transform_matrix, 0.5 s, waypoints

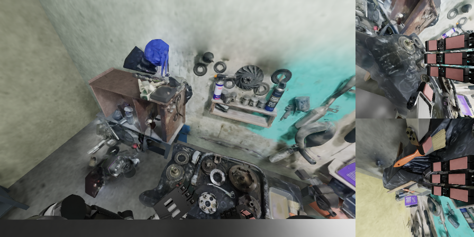R 217 -301 64, 40 16 -90, 71 -68 19, 50, tips -27 91 162, -29 140 167, -35 165 146, -31 183 119. L 340 -51 106, -8 -88 -47, -95 21 -21, 28, tips -21 -99 156, -31 -130 148, -41 -145 121, -39 -162 93. Base. Camera 108 -2 927, 71 0 -71, 0 -100 0
right matrix: 0.581 0.709 0.399 0.217 0.717 -0.678 0.161 -0.301 0.385 0.193 -0.903 0.064; gripper: 0.050; thumb: -0.027 0.091 0.162; index: -0.029 0.140 0.167; middle: -0.035 0.165 0.146; ring: -0.031 0.183 0.119
left matrix: -0.286 -0.955 -0.084 0.340 -0.430 0.206 -0.879 -0.051 0.856 -0.215 -0.470 0.106; gripper: 0.028; thumb: -0.021 -0.099 0.156; index: -0.031 -0.130 0.148; middle: -0.041 -0.145 0.121; ring: -0.039 -0.162 0.093
base: 0.000 0.000 0.000

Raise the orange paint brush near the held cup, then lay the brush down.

right matrix: 0.575 0.709 0.409 0.216 0.720 -0.676 0.160 -0.302 0.390 0.202 -0.898 0.055; gripper: 0.049; ring: -0.031 0.184 0.119
left matrix: -0.222 -0.971 -0.094 0.345 -0.348 0.169 -0.922 -0.050 0.911 -0.171 -0.376 0.121; gripper: 0.027; thumb: -0.022 -0.099 0.156; index: -0.032 -0.131 0.148
base: -0.001 0.001 -0.001
